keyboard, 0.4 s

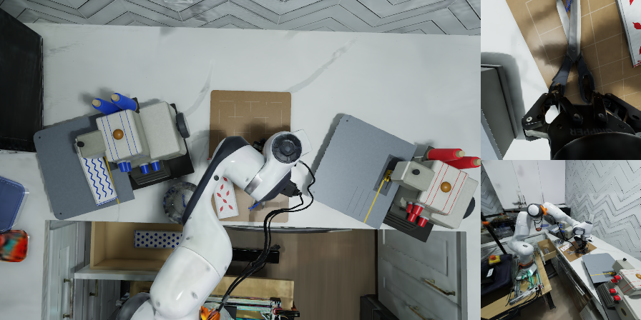R 103 1132 51, 0 100 0, -93 0 38, 58. Camera 1147, 0 100 3, 100 0 0

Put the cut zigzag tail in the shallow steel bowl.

> a6 r44 s25 k2 e4 j1
